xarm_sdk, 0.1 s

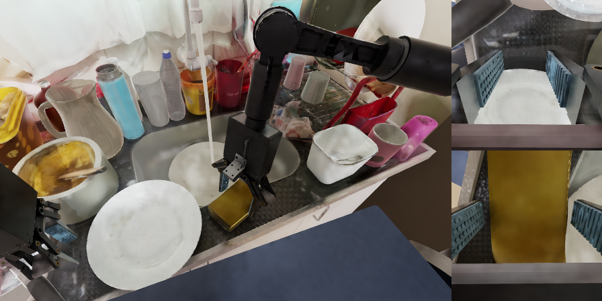R 325 -139 123, -16 16 -97, 89 45 -7, 83. L 307 193 164, -5 -8 -100, 99 16 -6, 44. Base. Head -19 47. Camera 102 -22 573, 63 -24 -74, -32 -95 3
right.set_servo_cartesian([325.2, -138.9, 123.5, -175.8, -12.2, 115.7])
right.set_gripper_position(831)
left.set_servo_cartesian([306.9, 192.8, 163.6, -176.7, 4.0, 99.4])
left.set_gripper_position(448)
base.move(0.0, 0.0, 0.0)
head.move(-18.9, 47.0)

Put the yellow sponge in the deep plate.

right.set_servo_cartesian([325.4, -138.7, 117.4, -175.8, -12.2, 116.1])
right.set_gripper_position(583)
left.set_servo_cartesian([306.9, 192.8, 163.6, -176.7, 4.1, 99.4])
left.set_gripper_position(440)
head.move(-18.8, 46.9)
